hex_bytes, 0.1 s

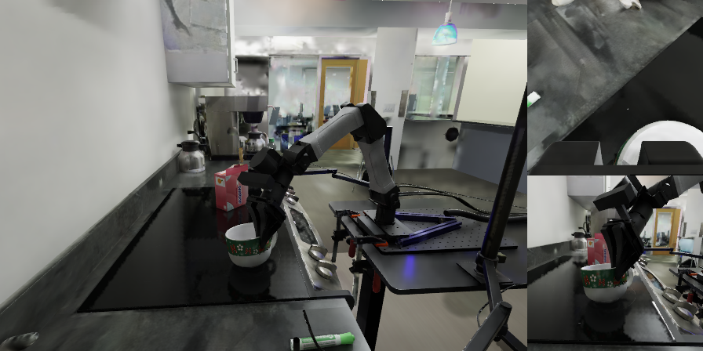R -4 357 586, -42 67 -61, -78 8 62, 7. Camera 441, 0 29 96, 100 0 0

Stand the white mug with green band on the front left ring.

7B583579C8C77FD77DFFF
